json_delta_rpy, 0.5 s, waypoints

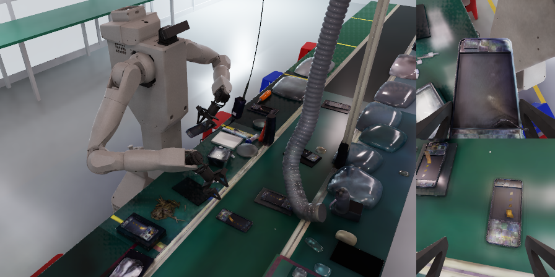R 561 -233 124, 67 15 -72, 13 -99 -8, 89. L 212 110 188, -32 -51 -80, -90 43 9, 75. Camera 1213 -1355 1318, -45 69 -56, 84 55 0

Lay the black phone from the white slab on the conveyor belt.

{"right": {"position": {"x": -51.7, "y": 10.0, "z": 36.6}, "rotation": {"roll": 0.8, "pitch": -1.2, "yaw": 6.6}, "grip": 1.00}, "left": {"position": {"x": 1.4, "y": -27.8, "z": -3.0}, "rotation": {"roll": -1.3, "pitch": -0.5, "yaw": 4.0}, "grip": 0.60}}
